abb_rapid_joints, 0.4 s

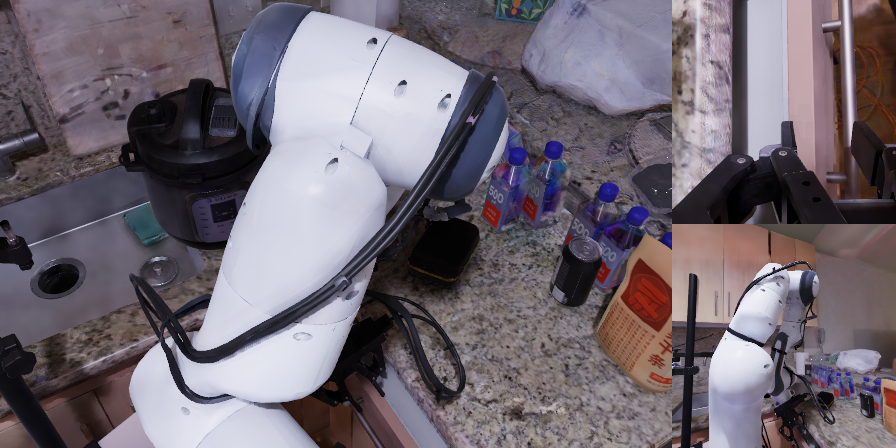R joints -6 24 32 -156 -84 135 38, 289 74 -20, 17 -51 -85, -89 29 -35, 40. Camera -124 -239 921, 51 47 -72, 68 -73 0
MoveAbsJ [-6.1,24.4,31.5,-155.6,-83.5,135.4,38.3], vmax, fine, tool0;
g_MoveTo 40.0;

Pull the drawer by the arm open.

MoveAbsJ [-6.8,30.1,27.7,-152.3,-92.7,136.5,41.1], vmax, fine, tool0;
g_MoveTo 39.5;
